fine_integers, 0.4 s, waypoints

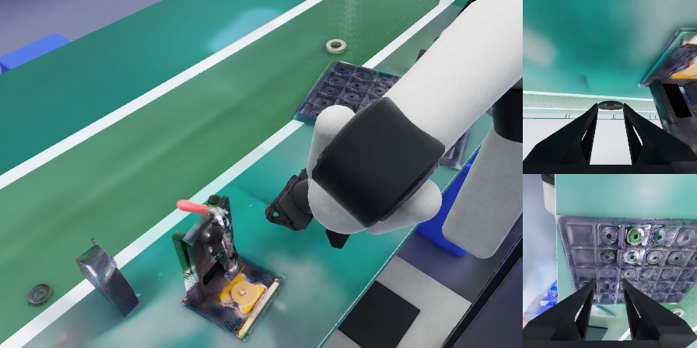R 219 -256 115, 1 0 -100, 96 29 1, 44. L 286 222 84, 59 10 -80, -16 99 0, 39. Camera -41 650 762, 44 -52 -73, -76 -65 0
21878,-25565,11496,18711,25104,111,4375,28561,22185,8410,-2031,24872,715,3909

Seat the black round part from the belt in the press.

21527,-25597,11249,18836,25131,95,4347,21041,31175,7914,-2052,24635,759,2798
